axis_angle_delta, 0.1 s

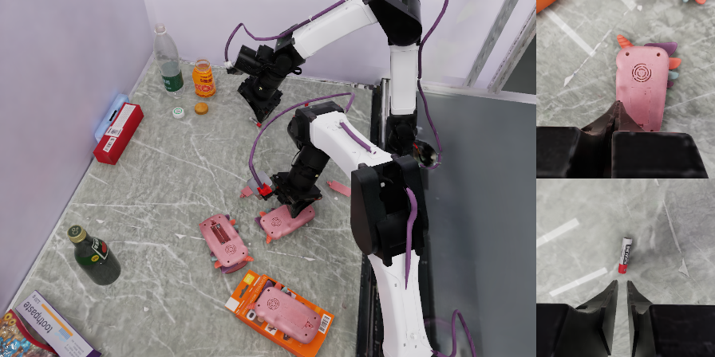R 379 -319 43, 38 -19 -91, -43 -90 0, 12. L 244 -13 69, 32 42 -85, 68 -73 -10, 0. Camera 216 461 850, 10 -58 -81, -98 -19 1

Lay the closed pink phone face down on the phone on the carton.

right gripper: 1.1
left position: 1.3 -1.9 0.0; rotation: -0.86 -0.50 0.01 5.8
